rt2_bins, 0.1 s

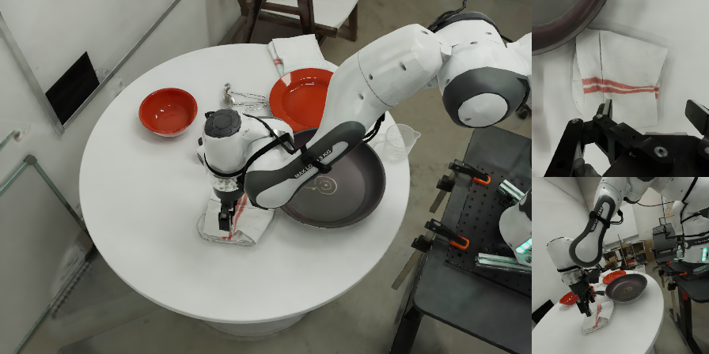R 643 279 100, -1 2 -100, -29 96 2, 88. Camera 303 766 1192, 24 -48 -84, -89 -46 0

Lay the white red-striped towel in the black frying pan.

0 128 128 128 128 128 128 0
